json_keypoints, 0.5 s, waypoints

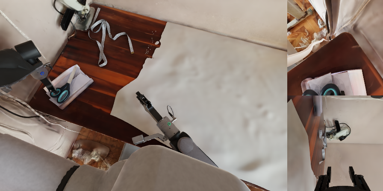R 328 162 106, 54 84 1, -1 0 100, 39. L 249 570 51, -11 8 -99, 58 82 0, 15. Camera 106 68 756, 34 11 -94, 32 -95 0
{"right": {"points": [264.1, 60.9, 105.2, 328.7, 162.2, 76.5, 328.2, 162.1, 135.5]}, "left": {"points": [262.7, 560.9, 169.4, 259.5, 584.9, 50.6, 239.1, 556.0, 50.6]}}

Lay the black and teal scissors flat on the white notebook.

{"right": {"points": [264.2, 60.8, 105.0, 328.7, 162.3, 76.1, 328.1, 162.1, 136.0]}, "left": {"points": [260.6, 562.8, 161.7, 252.8, 581.2, 43.0, 241.3, 564.8, 42.9]}}
